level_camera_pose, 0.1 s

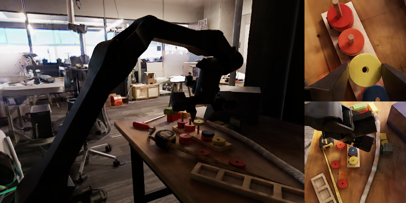R 141 185 587, -6 89 46, 99 1 10, 33. Camera 249, 0 21 98, 100 2 0
R535546397494589546599501510033

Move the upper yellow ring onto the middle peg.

R535547397494589546599501510030
